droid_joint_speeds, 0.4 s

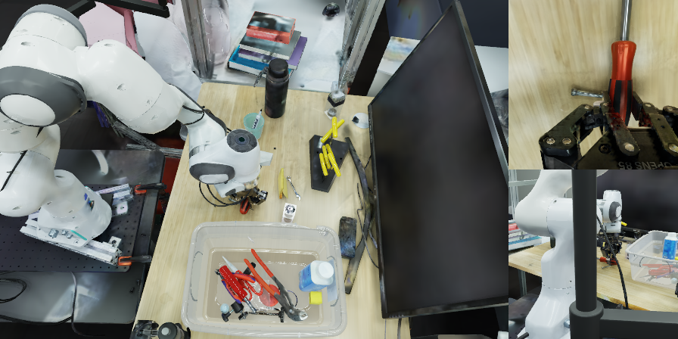R joints 6 19 0 -137 0 158 110, 499 50 25, 1 0 -100, 96 -29 1, 31. Camera 530 -382 977, -1 50 -86, 100 1 0

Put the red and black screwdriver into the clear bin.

[-0.03, -0.50, -0.04, 0.07, 0.00, -0.60, -0.13, 1.00]
